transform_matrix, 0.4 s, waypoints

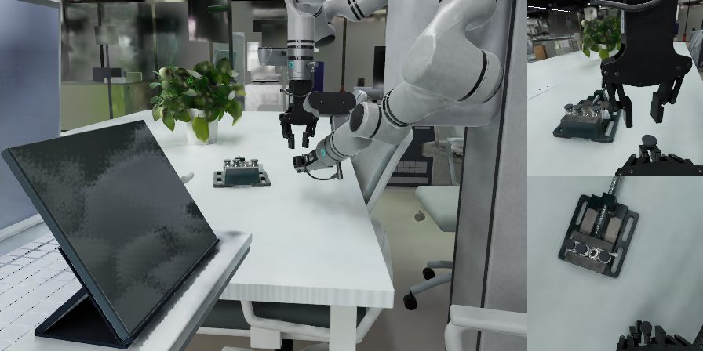R 253 -93 116, 1 0 -100, -85 -53 -1, 31. L 241 -84 58, 38 -82 -42, -91 -40 -5, 10. Camera 207 1005 283, 11 -97 -22, -99 -11 0
right matrix: 0.528 -0.849 0.007 0.253 -0.849 -0.528 0.003 -0.093 0.001 -0.008 -1.000 0.116; gripper: 0.031
left matrix: 0.130 -0.914 0.385 0.241 -0.397 -0.403 -0.824 -0.084 0.909 -0.046 -0.415 0.058; gripper: 0.010

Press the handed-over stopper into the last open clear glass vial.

right matrix: 0.438 -0.899 0.006 0.246 -0.899 -0.438 0.003 -0.091 0.000 -0.007 -1.000 0.104
left matrix: 0.146 -0.903 0.403 0.241 -0.305 -0.429 -0.850 -0.082 0.941 0.001 -0.338 0.060; gripper: 0.000
